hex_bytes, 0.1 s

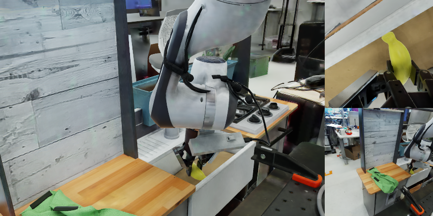R 91 489 725, -5 98 17, -95 0 -30, 25. Camera 445, 0 38 93, 100 0 0

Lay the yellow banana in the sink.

80180782C800800800FFE
